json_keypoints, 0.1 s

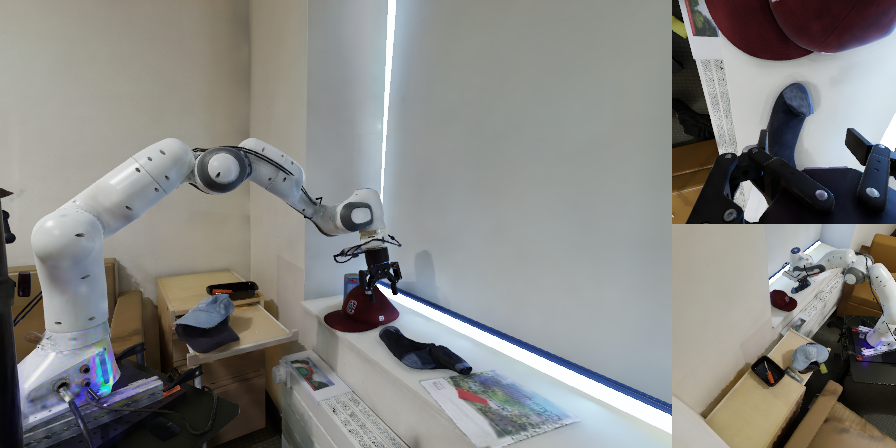R 627 -478 175, -2 -23 -97, 85 -51 10, 88. Camera -386 -825 539, 88 46 -12, 46 -89 3
{"arm": {"points": [629.3, -450.6, 291.4, 580.7, -450.1, 169.0, 673.1, -505.8, 180.1]}}

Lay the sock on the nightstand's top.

{"arm": {"points": [618.3, -464.8, 289.2, 566.3, -459.7, 168.2, 647.9, -531.2, 179.2]}}
